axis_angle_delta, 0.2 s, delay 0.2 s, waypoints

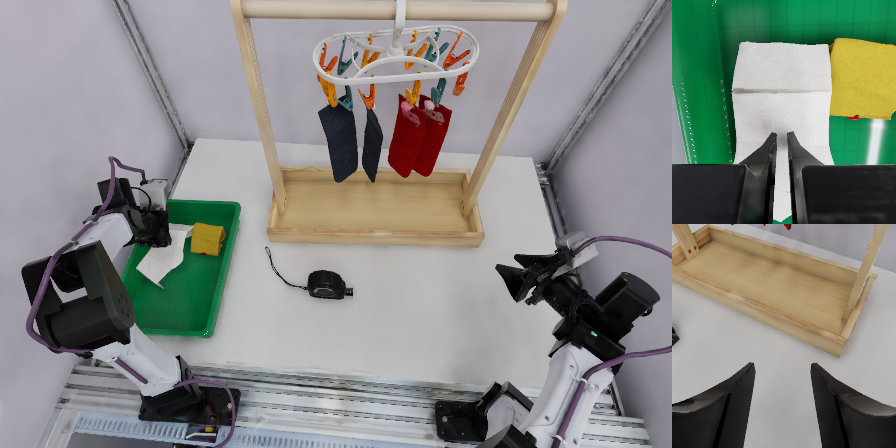R 260 -331 231, 85 51 -14, 51 -86 -1, 43. L 368 451 79, 56 1 -83, -1 -100 -1, 4. Camera -107 -13 889, 56 4 -83, 6 -100 -1

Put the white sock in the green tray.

right position: 0.1 0.0 0.0; rotation: -0.03 0.19 0.98 0.8; gripper: 4.4
left position: -0.4 -0.3 -1.6; rotation: -0.62 0.38 0.69 1.4; gripper: 0.0
